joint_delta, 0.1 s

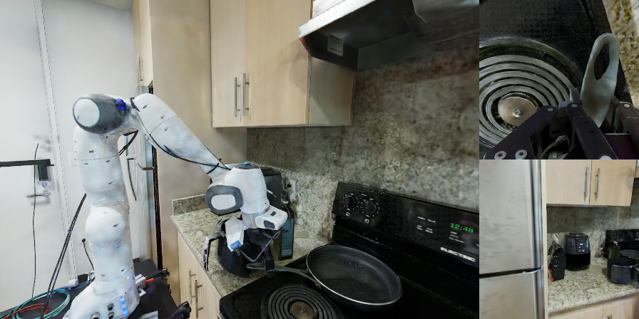R joints -9 -5 -35 -142 2 151 -16, 379 -354 125, 19 -10 -98, 53 85 1, 27. Camera -43 -743 558, 61 78 -14, 79 -62 0

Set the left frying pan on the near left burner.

R502505496503497502499473
